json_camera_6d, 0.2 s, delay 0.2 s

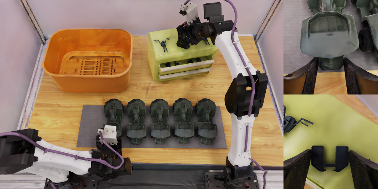R 182 -239 1024, -55 -17 82, 71 -61 36, 63. L -120 190 969, 5 -57 82, 100 5 -3, 43. Camera 969, -1 -51 -86
{"right": {"position": [0.182, -0.239, 1.024], "rotation": [-0.437, -0.779, -0.450, 0.712, -0.605, 0.356], "gripper": 0.063}, "left": {"position": [-0.120, 0.190, 0.969], "rotation": [0.024, -0.820, -0.571, 0.998, 0.050, -0.030], "gripper": 0.043}}

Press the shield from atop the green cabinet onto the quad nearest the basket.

{"right": {"position": [0.177, -0.233, 0.977], "rotation": [-0.425, -0.801, -0.421, 0.743, -0.575, 0.343], "gripper": 0.049}, "left": {"position": [-0.120, 0.190, 0.969], "rotation": [0.024, -0.820, -0.571, 0.998, 0.050, -0.030], "gripper": 0.029}}
